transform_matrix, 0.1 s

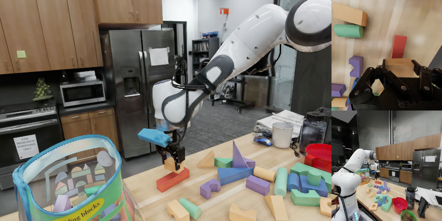R 623 233 87, -2 -1 -100, 98 18 -2, 70. Camera 32 635 531, 80 -53 -28, -57 -82 -7
matrix: -0.177 0.984 -0.020 0.623 0.984 0.177 -0.012 0.233 -0.008 -0.022 -1.000 0.087; gripper: 0.070

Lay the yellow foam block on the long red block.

matrix: -0.175 0.984 -0.003 0.624 0.984 0.175 -0.004 0.237 -0.003 -0.004 -1.000 0.075; gripper: 0.030
